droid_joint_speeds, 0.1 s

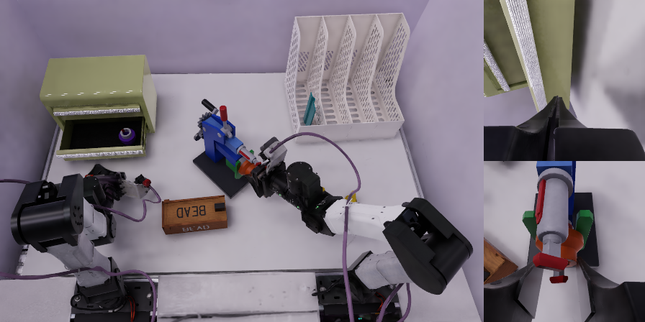R joints 40 79 25 38 -2 0, 291 -51 115, 71 65 -28, 67 -74 -1, 37. L joints 11 98 9 70 8 93, 349 385 57, 94 4 -34, -33 -2 -94, 0. Camera -165 16 952, 51 -4 -86, -4 -100 2

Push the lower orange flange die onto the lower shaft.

[0.01, -0.10, -0.06, -0.09, -0.10, 0.04, 1.00, 0.00, 0.00, 0.00, 0.00, 0.00, 0.00, 1.00]
